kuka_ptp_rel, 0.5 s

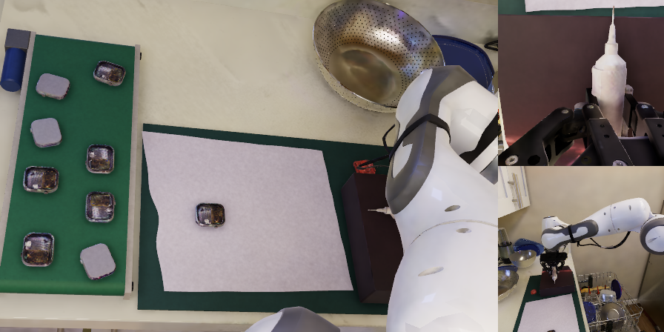R joints 38 39 7 -72 -4 112 50, 511 -539 101, 1 2 -100, 100 -8 1, 27. Camera 145 -9 859, 49 -30 -82, -16 -96 25

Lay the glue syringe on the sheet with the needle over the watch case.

PTP_REL {A1 7.31, A2 -9.86, A3 3.11, A4 -18.11, A5 -0.82, A6 7.96, A7 11.74}
GRIP(0.0)
